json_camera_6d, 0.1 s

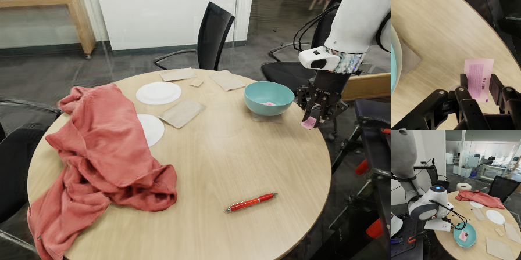R 348 -28 631, 0 76 65, 62 51 -60, 33. Camera 459, -1 -76 -65
{"arm": {"position": [0.348, -0.028, 0.631], "rotation": [0.787, -0.396, 0.473, 0.617, 0.510, -0.599], "gripper": 0.033}}

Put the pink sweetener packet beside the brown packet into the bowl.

{"arm": {"position": [0.354, -0.028, 0.625], "rotation": [0.787, -0.408, 0.463, 0.617, 0.503, -0.605], "gripper": 0.000}}
